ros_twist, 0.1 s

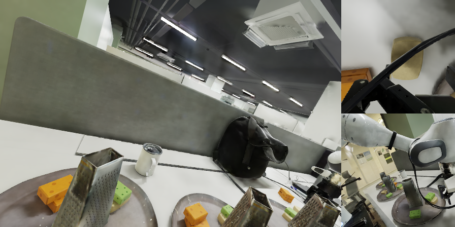R 511 -513 55, 9 11 -99, -70 72 1, 81. Camera 312 513 346, 88 -45 -16, -37 -86 36

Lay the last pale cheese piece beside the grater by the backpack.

twist: {linear: {x: -0.002, y: -0.002, z: 0.005}, angular: {x: -0.01, y: 0.01, z: 0.03}}
gripper: {position: 0.080}
